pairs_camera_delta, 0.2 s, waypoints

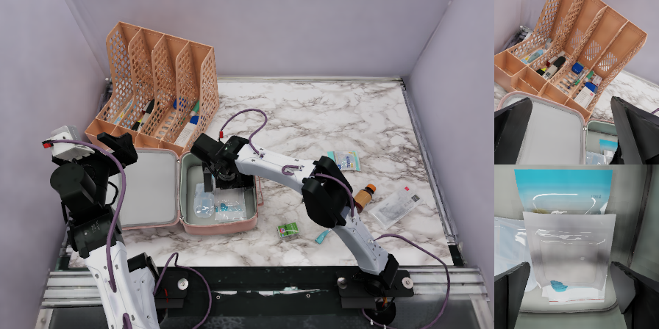R -58 67 1023, -4 18 98, 100 -8 5, 88. L -320 -50 785, -13 -83 54, 91 -32 -27, 89. Camera 968, 1 -50 -87

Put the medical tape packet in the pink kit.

R: position x=+7 y=-39 z=-63 rotation rx=+1.0 ry=-0.2 rz=+1.9 grip=+1 | L: position x=+0 y=+0 z=+0
